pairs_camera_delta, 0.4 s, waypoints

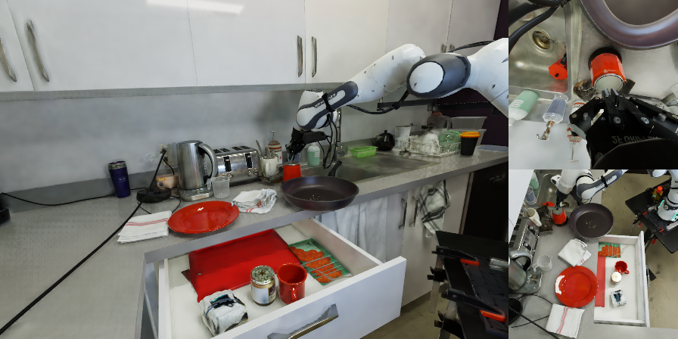R 191 -59 1127, -17 80 57, -81 21 -54, 12. Camera 381, -7 -97 -25

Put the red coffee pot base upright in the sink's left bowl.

position x=+2 y=+36 z=+10 rotation rx=+0.4 ry=-0.2 rz=+0.6
